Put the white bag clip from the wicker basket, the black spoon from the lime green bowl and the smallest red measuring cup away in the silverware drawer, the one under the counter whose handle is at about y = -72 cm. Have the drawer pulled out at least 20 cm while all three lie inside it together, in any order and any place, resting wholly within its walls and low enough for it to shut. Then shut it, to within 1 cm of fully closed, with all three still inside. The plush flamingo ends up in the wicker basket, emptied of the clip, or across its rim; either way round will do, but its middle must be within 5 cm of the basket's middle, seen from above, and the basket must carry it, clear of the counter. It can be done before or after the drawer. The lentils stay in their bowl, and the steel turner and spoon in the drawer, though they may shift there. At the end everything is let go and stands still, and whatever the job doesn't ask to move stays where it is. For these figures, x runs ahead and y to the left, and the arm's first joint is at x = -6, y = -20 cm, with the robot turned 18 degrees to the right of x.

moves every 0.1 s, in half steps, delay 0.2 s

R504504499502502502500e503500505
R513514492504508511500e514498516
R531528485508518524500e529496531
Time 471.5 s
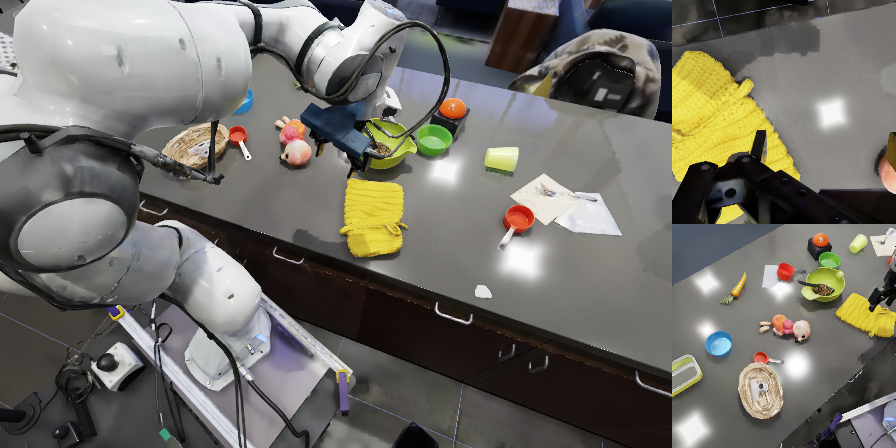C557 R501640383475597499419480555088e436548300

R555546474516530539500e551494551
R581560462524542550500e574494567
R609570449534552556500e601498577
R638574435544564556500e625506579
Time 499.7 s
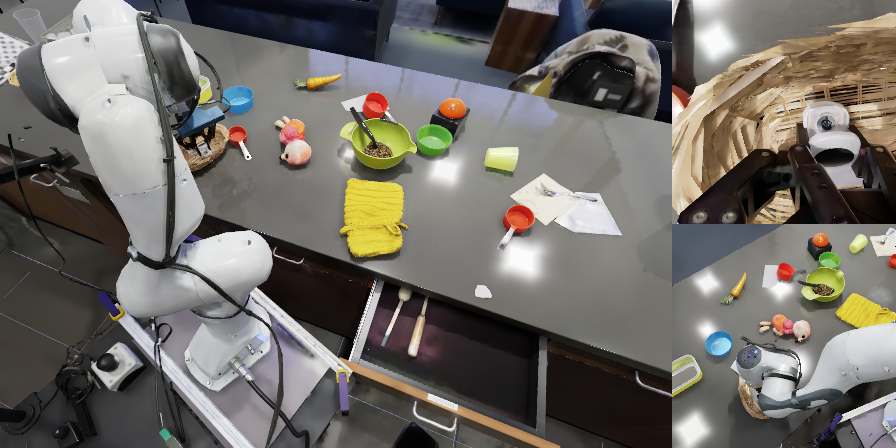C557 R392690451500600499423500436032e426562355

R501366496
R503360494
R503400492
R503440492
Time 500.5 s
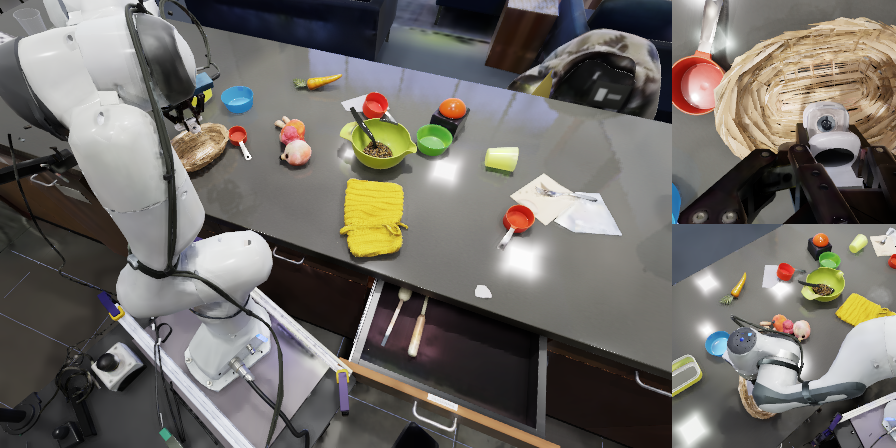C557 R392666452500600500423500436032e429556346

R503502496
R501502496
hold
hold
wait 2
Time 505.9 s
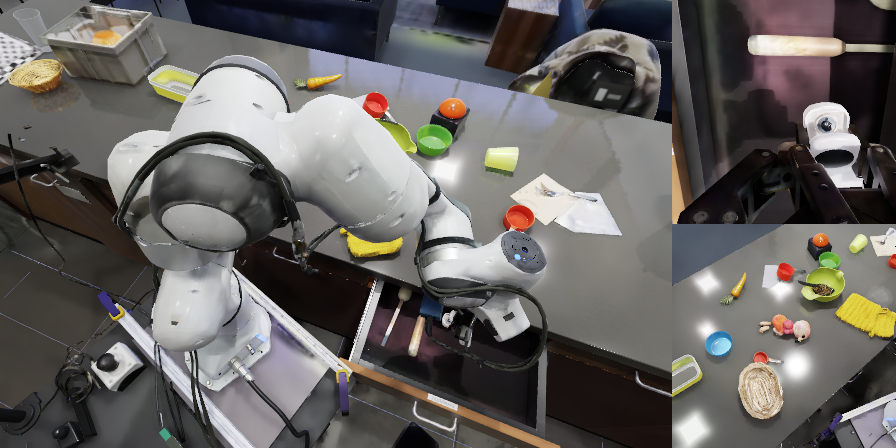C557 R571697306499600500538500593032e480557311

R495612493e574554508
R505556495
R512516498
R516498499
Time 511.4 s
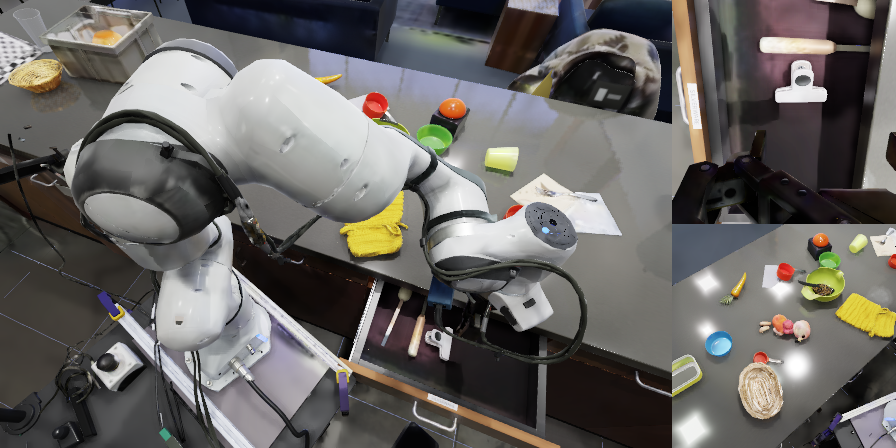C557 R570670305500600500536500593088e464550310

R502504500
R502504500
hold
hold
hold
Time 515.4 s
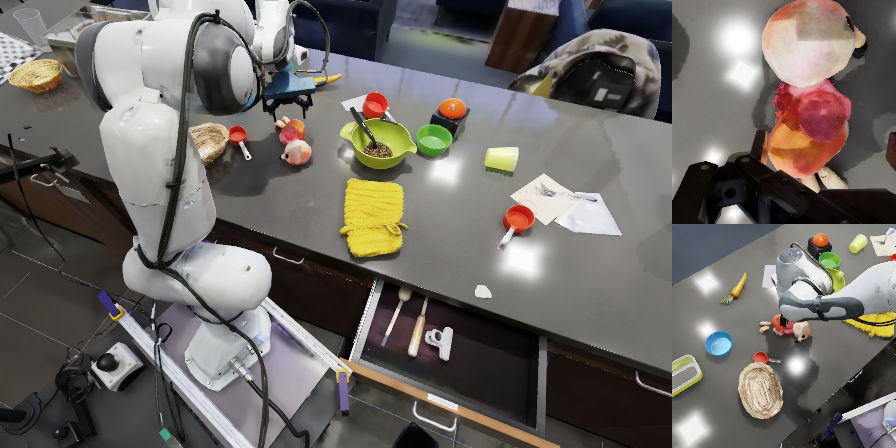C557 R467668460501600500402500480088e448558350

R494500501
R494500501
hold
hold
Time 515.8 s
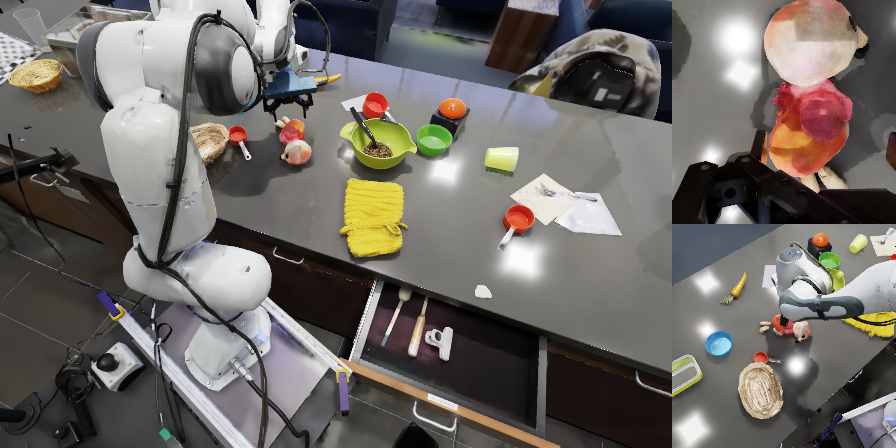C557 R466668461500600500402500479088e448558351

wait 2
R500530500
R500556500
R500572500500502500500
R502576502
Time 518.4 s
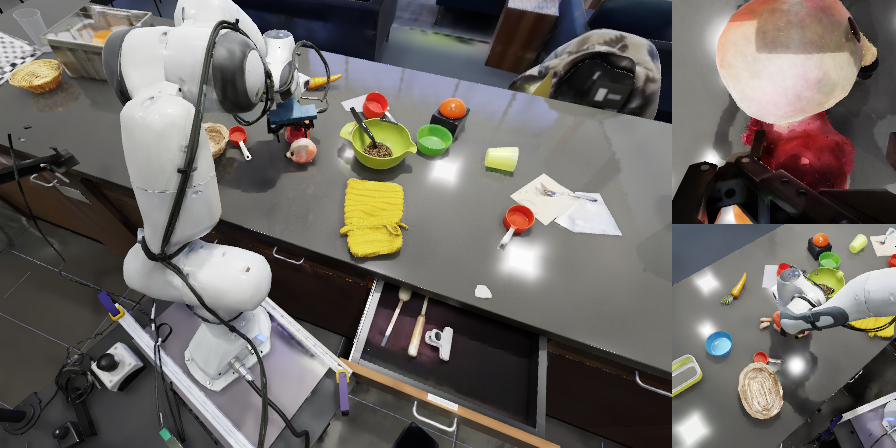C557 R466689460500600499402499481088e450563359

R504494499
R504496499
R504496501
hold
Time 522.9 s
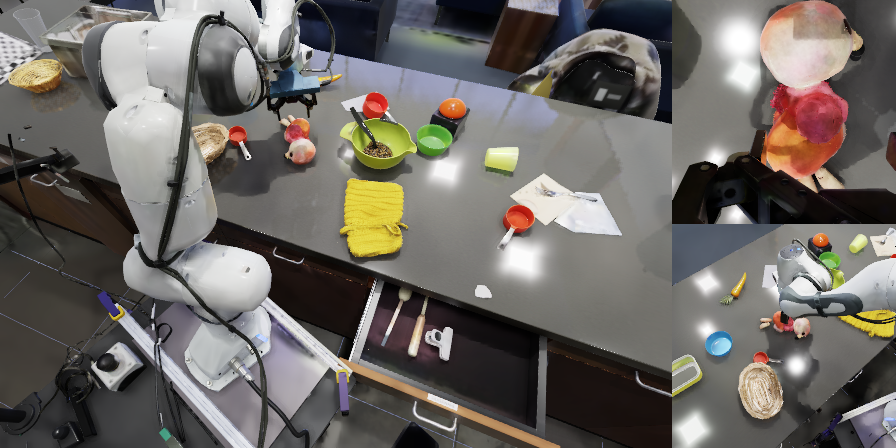C557 R470668461500600500402500482088e449558351

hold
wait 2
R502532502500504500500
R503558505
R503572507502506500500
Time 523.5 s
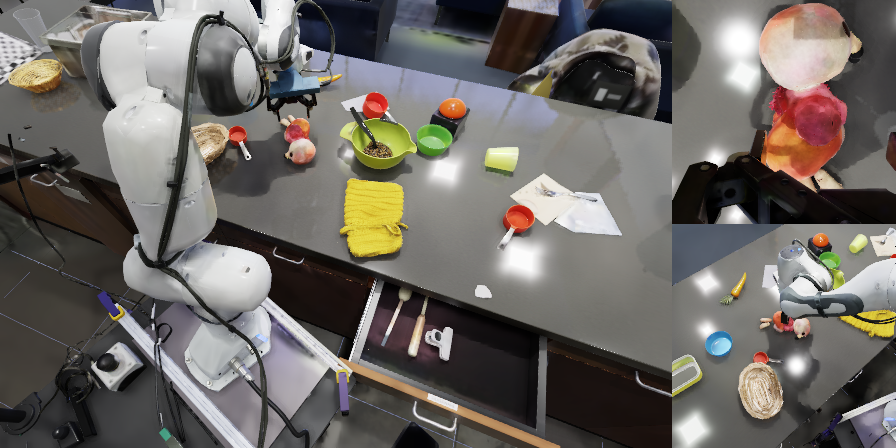C557 R469668461500600499402500482088e449558352

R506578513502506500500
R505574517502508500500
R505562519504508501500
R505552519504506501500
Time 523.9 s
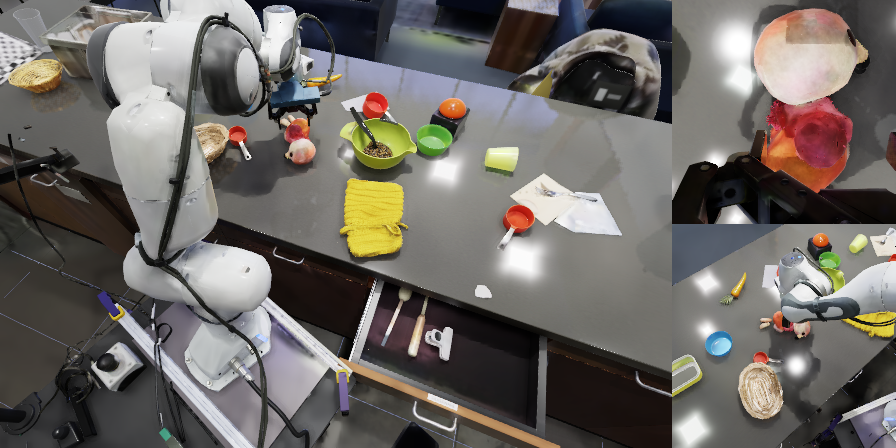C557 R470677459500600498401500483088e449560354

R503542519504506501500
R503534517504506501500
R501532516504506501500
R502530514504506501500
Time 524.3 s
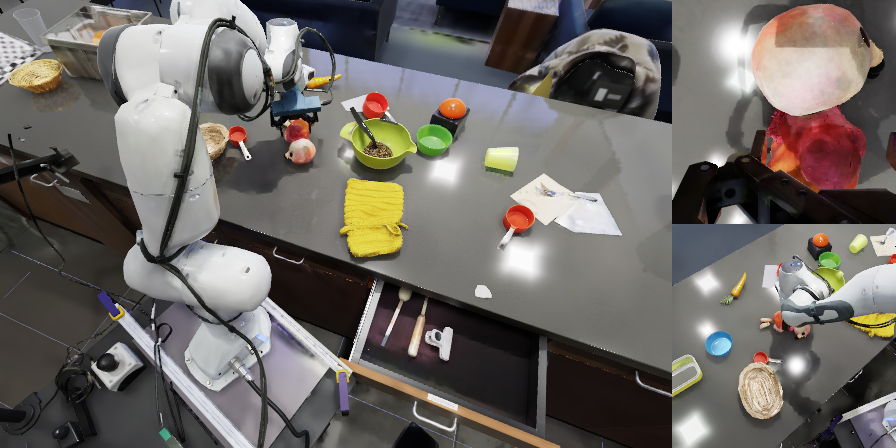C557 R470683459500600498401500484088e450561356

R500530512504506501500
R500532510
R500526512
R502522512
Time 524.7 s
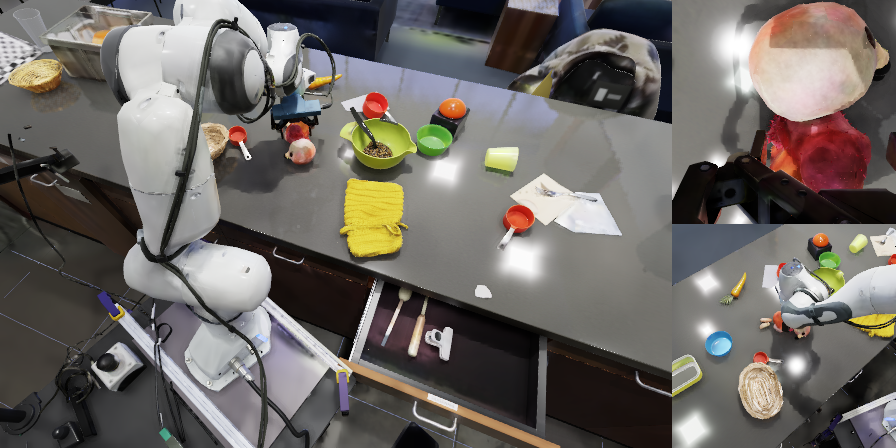C557 R470685459500600498401500485088e450562357

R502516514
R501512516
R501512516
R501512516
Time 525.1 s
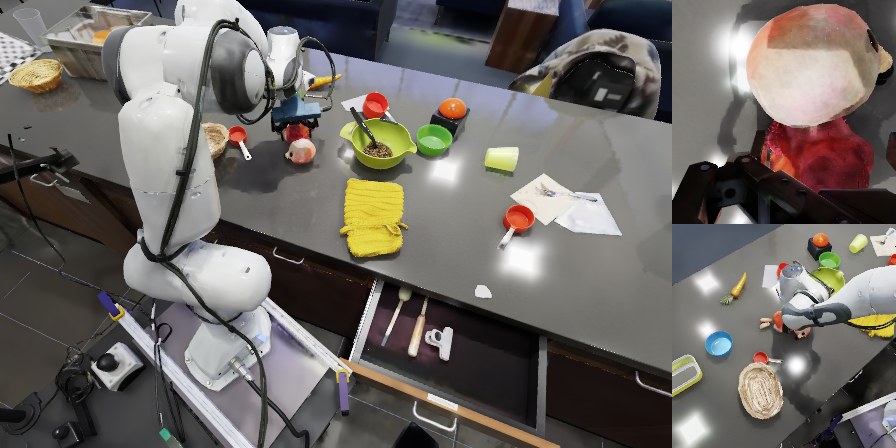C557 R470686459500600498401500485088e450562358

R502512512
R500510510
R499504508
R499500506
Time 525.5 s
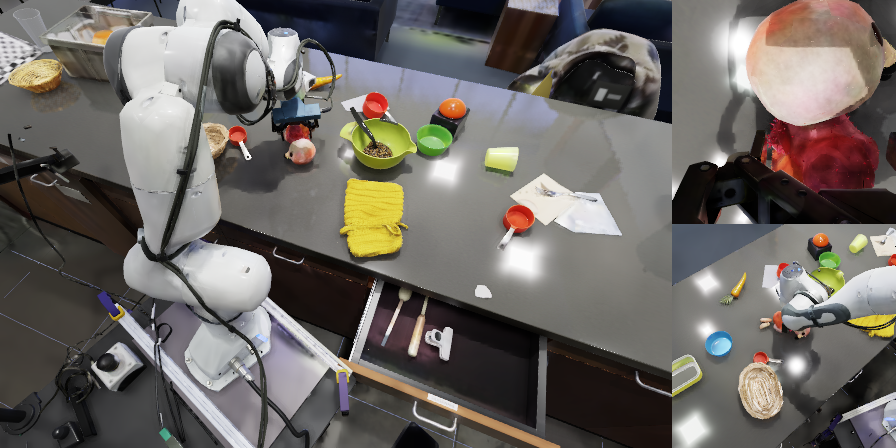C557 R470688460500600500401500486088e450563358

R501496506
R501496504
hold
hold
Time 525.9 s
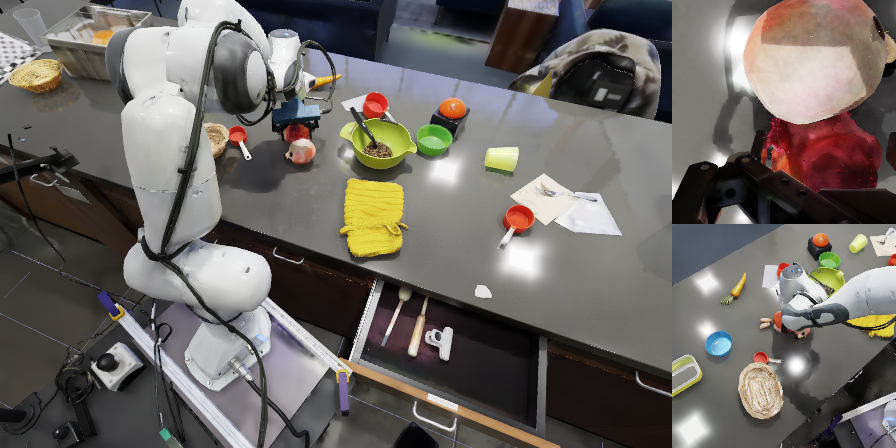C557 R470688461500600500401500487088e450563359

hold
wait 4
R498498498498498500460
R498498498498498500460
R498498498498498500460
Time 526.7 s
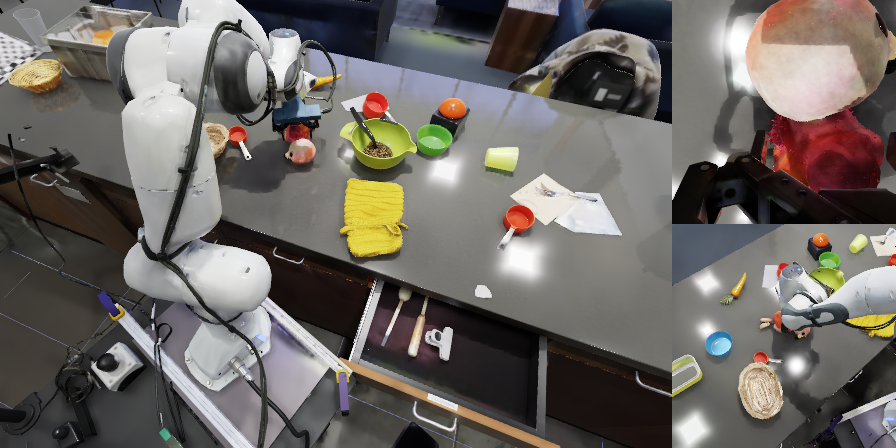C557 R470688461500600500401500487086e450563359

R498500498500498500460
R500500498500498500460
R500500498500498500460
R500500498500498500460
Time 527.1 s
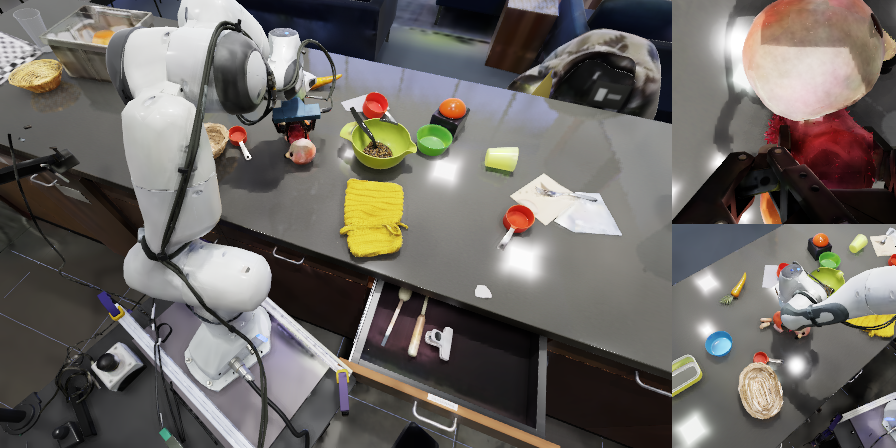C557 R470688461500600500401500487055e450563359

R500500498500500500460
hold
hold
hold
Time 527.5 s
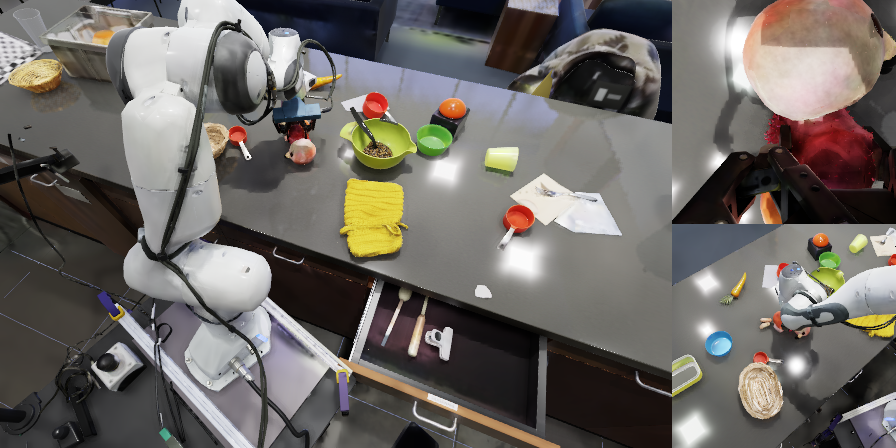C557 R470688461500600500401500486055e450563358

hold
R501476496
R499450494
R499414494
R498382498
R498362500
R498354500
R498394498
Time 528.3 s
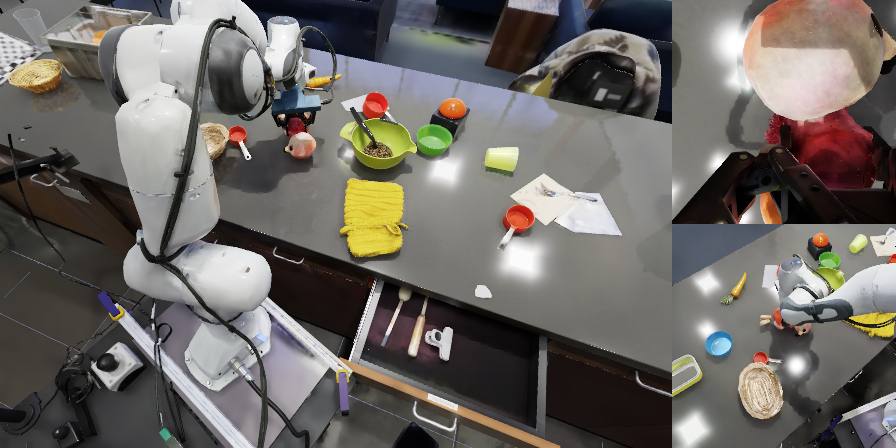C557 R470676461500600499401500486055e450560355

R498438498
R498476498
R500496498
hold
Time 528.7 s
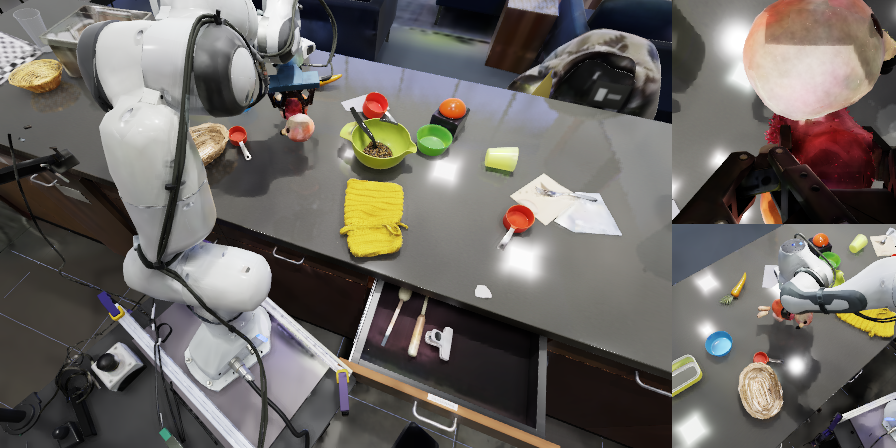C557 R470663461500600500401500486055e449557350

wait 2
R498500502500498500490e500500500
R491500503500492500490e498500502
R479500503498484500490e498500502
R465500505498472502490e495502503
R452500507498460502490e495502505
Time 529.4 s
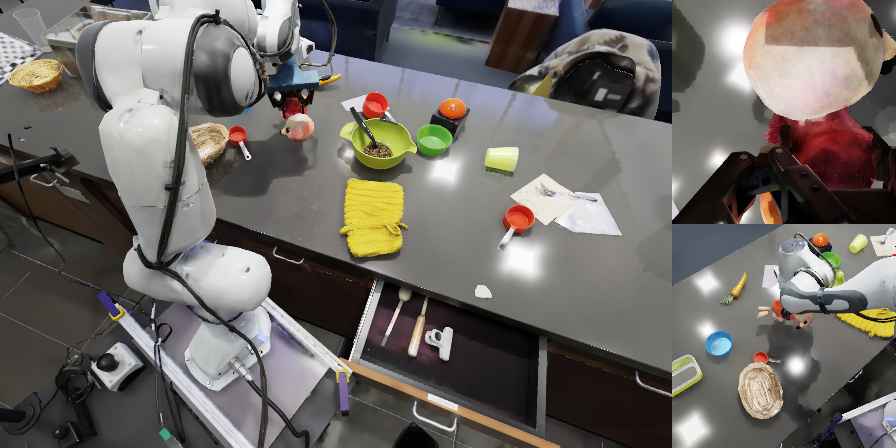C557 R469663461500600500401499484055e448557350

R440500509499450504490e493502507
R429500511499442506490e493504507
R419500511499434506490e492504509
R409500510499426508490e492506511
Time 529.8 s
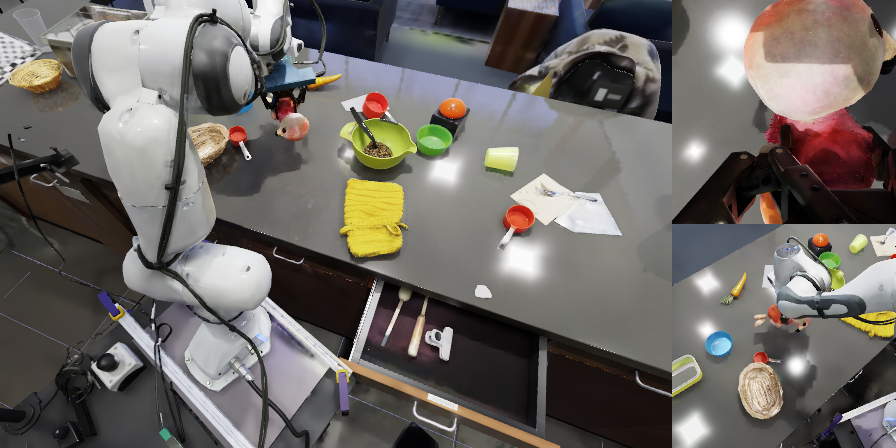C557 R461663461498600498407498463054e447557350

R403498509498420510490e490506513
R397498508498416510490e490508515
R394496507498412512490e490508515
R388496504500408512490e490508515
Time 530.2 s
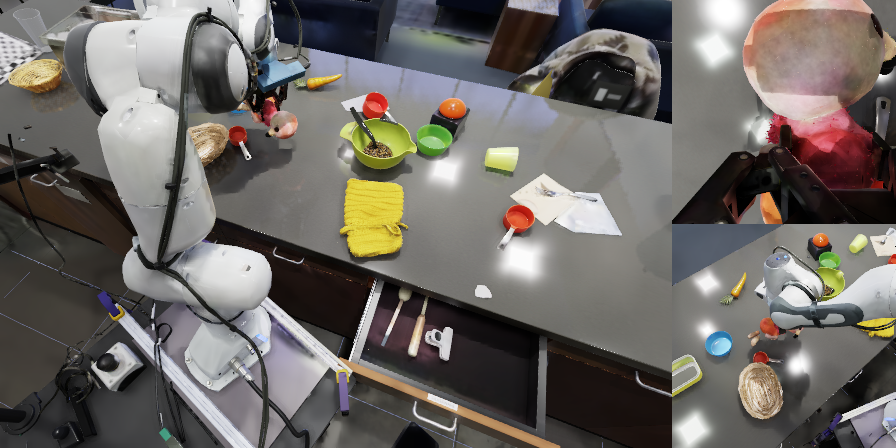C557 R447664461496600496429494430054e445557350

R386494502500406514490e488508514
R385494498500404514490e488508514
R386492494501404516490e488508512
R386492492501406516490e488508512
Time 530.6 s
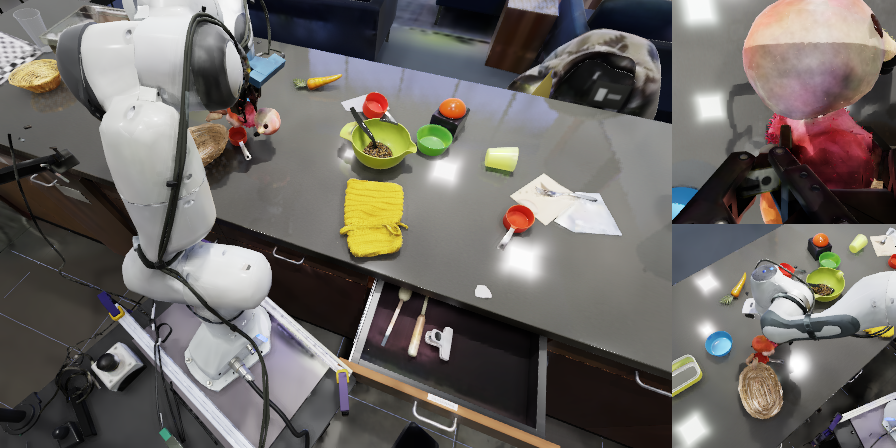C557 R430664460493599492469491405054e443558351

R388490490501408518490e490508513
R393488487501410518490e490508513
R397488486503412519490e490508511
R403488485503416519490e490506511
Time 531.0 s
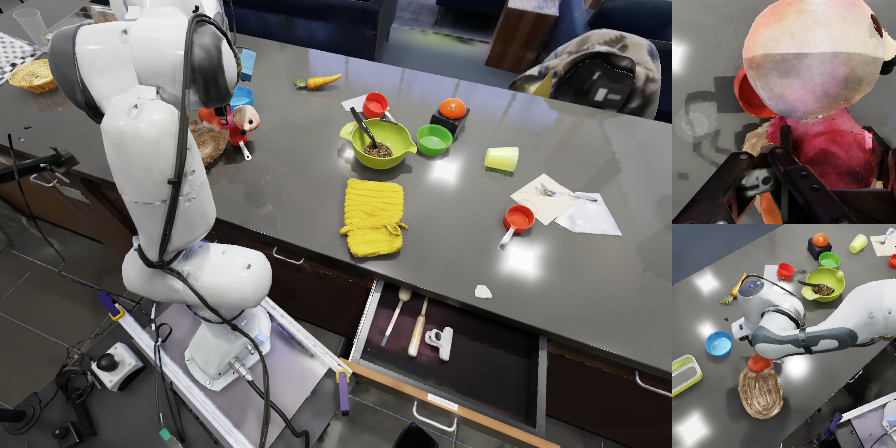C557 R413663457491599488517490402054e441558352

R411488484503422517490e492506509
R417488485503430517490e492506509
R427488486501438516490e494506509
R437488488502446514490e494506509
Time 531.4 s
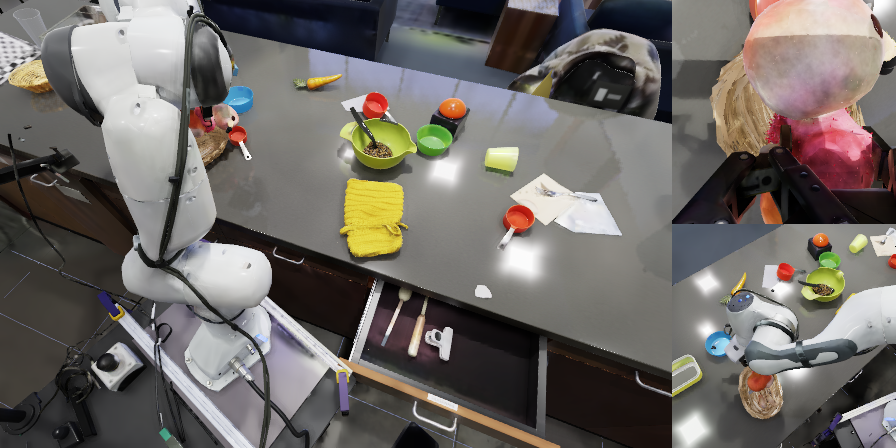C557 R400662453489598485555494417054e439559353

R447488491502454512490e496506510
R456490495502464511490e499506508
R468490499501476508490e501504508
R481492503501486506490e503504509
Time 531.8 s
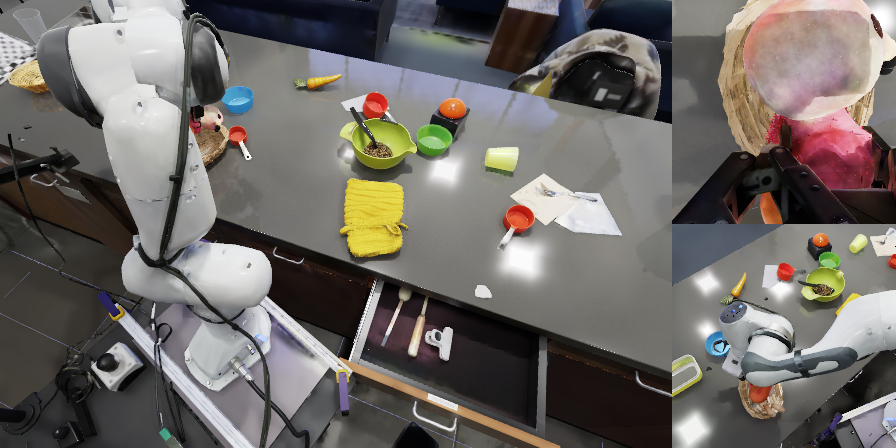C557 R392661450488598483574497433054e437559353

R489492506499492506490
R492494509499496504490
R494494509
R494494509
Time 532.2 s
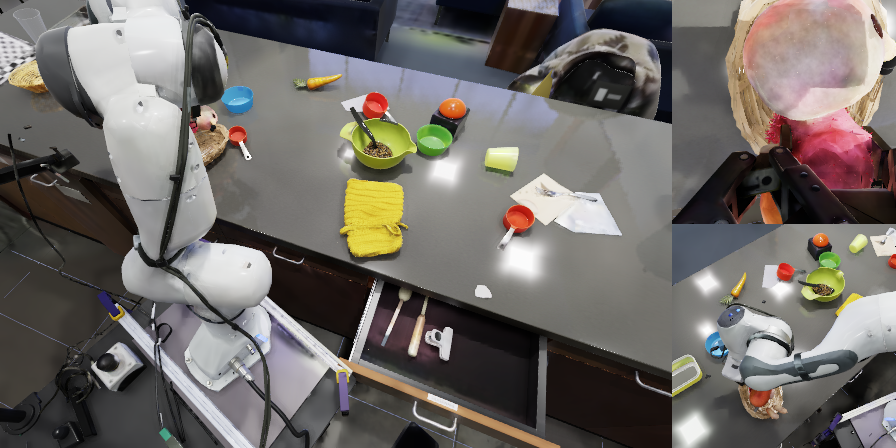C557 R390661449488598482577498437054e437559353

R495494507
R497496504
hold
hold
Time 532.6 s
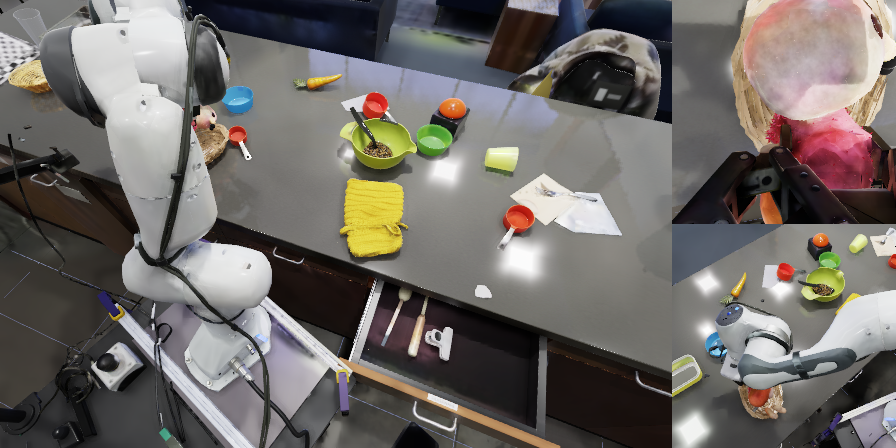C557 R390660450486597482578499437054e438560354

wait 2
R500528500e501504506
R500580500e502516525
R500606500e505522531
R502594500e504518527
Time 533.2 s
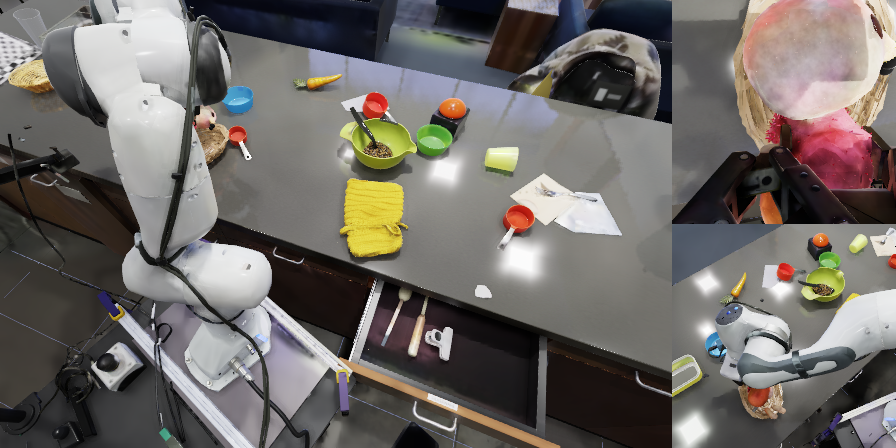C557 R389662450486597481578499437054e438561356

R504562503
R506528503506500499490
R505506505509498497490
R508498503509498497490
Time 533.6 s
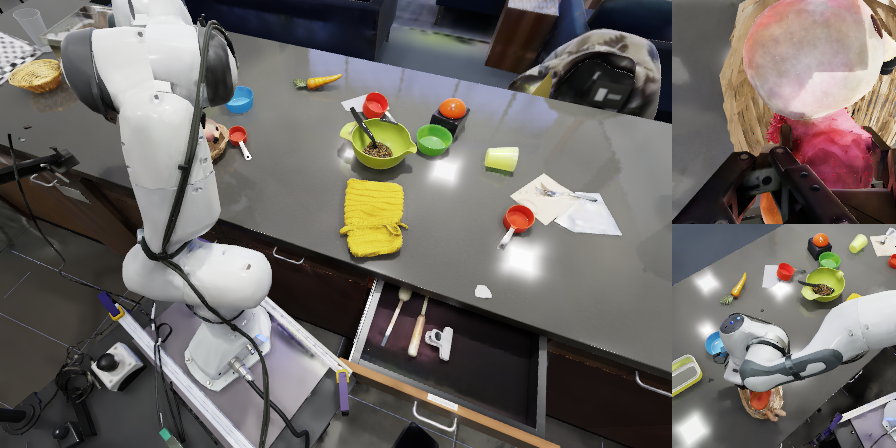C557 R389674450485597479578499437054e439563360

R506498501507498497490
R509500497507500497490
R509500495
R507500493
